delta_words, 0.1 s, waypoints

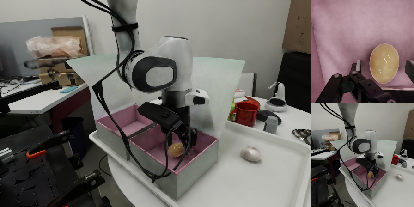R 52 359 460, -1 100 0, -63 0 78, 66. Camera 390, -2 39 92, 100 6 0

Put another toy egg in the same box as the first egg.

R right 26 up 65 near 16 ccw 8 open 1
